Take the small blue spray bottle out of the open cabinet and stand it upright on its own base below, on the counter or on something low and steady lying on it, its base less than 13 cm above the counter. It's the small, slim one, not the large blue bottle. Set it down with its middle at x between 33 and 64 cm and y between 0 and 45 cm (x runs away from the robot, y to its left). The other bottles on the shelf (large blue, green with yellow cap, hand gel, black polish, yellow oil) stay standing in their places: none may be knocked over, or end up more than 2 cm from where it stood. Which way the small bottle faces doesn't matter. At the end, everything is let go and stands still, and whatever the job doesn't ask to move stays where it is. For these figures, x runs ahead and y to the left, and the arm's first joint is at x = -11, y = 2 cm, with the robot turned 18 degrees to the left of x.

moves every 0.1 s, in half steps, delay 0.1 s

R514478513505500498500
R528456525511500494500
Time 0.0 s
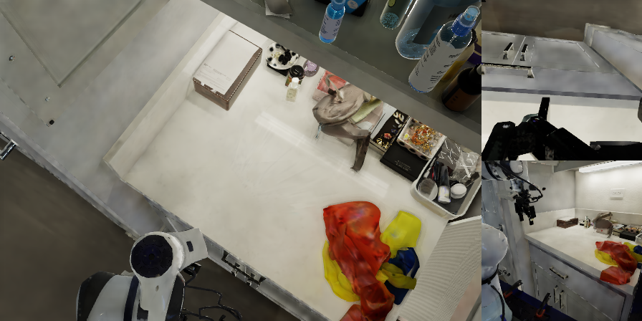C571 R456787289495599514411490544087e454701161

R552422546520500489500
R571392561526500485500
R583374569529500482500
R589368571529500482500
R589368571529498482500
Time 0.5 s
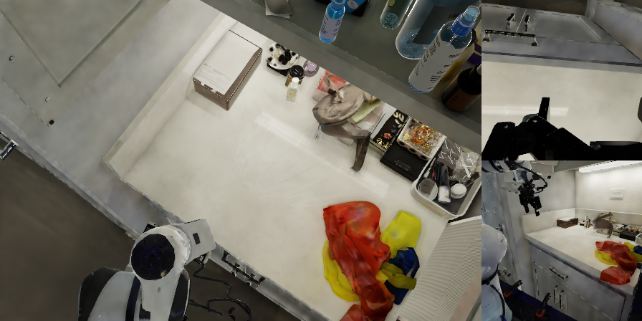C571 R467771299503596528410490543087e453701161

R589370571528498481500
R588372573528498480500
R587374577528498480500
R588376579528498481500
R589378580528498481500
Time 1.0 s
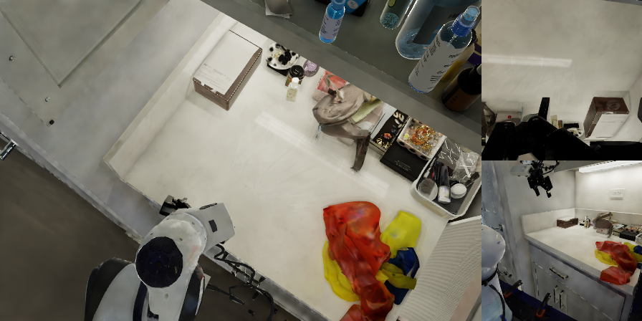C571 R481748311513588546410491542087e452701163

R591376583526498481500
R591376583526498481500
R589374582526498481500
R591374583527498479500
R591374583527500479500
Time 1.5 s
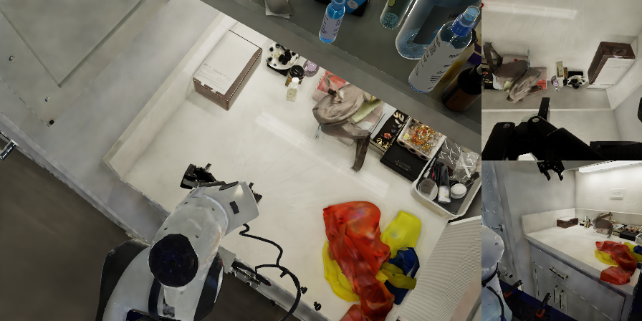C571 R496725324522576562409493540087e453698170

R591372583527500479500
R591372583527500479500
R591372583527498479500
R592372584527498479500
R592370584527498479500
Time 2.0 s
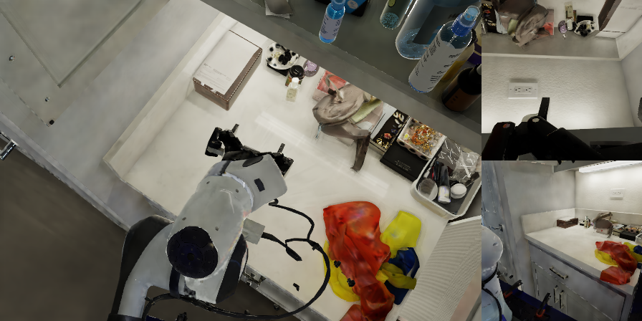C571 R510703337529560574408495540087e457695180

R592370585527500479500
R592368585528500480500
R587376581521500483500
R582382577514500487500
R569398567508500491500
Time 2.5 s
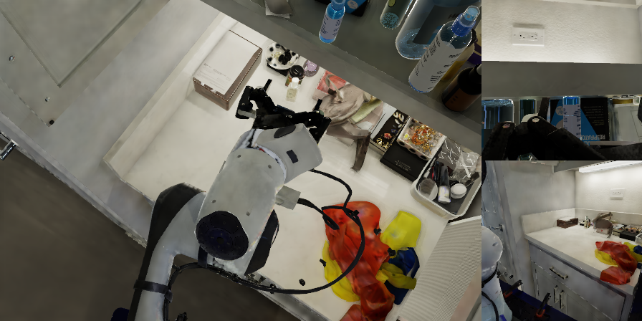C571 R525682350535545582408498540087e463693192

R557412560505498493500
R537442545
R522464529
R512478518
R507486509
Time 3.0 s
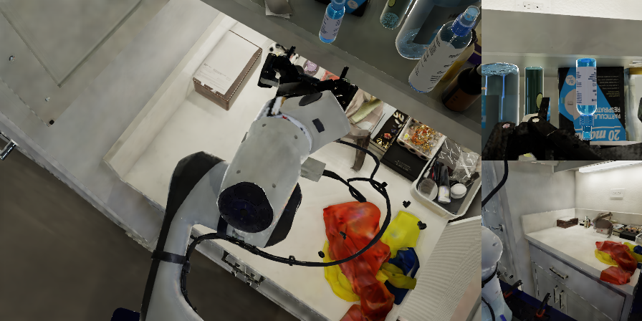C571 R531672357536541584409499540087e467693202

R505488504
R504490502
R504492502
R504496502
hold
